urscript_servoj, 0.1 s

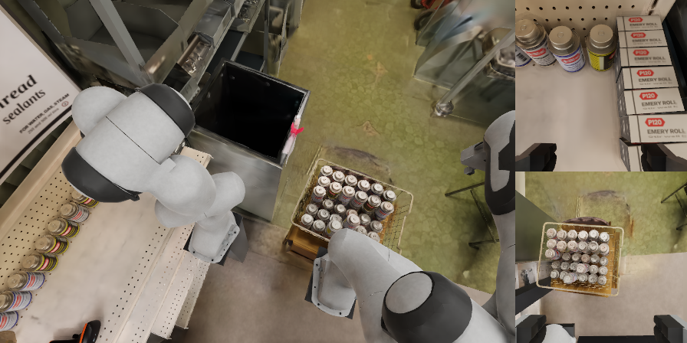R joints -11 -36 -18 -139 -11 104 23, 311 -454 429, 0 0 -100, -1 -100 0, 78. L joints 42 -11 29 -163 51 166 -21, 174 603 179, 0 31 -95, 100 -4 -1, 62. Camera -137 25 1029, 37 14 -92, 36 -93 0
servoj([-0.1903, -0.6300, -0.3172, -2.4268, -0.1948, 1.8164, 0.3979]) # right
rq_move(1) # right
servoj([0.7252, -0.1845, 0.5024, -2.8500, 0.8952, 2.9017, -0.3633]) # left
rq_move(53) # left

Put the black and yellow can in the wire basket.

rq_move(0) # right
servoj([0.7191, -0.0714, 0.5444, -2.7725, 0.8165, 2.9638, -0.2811]) # left
rq_move(48) # left
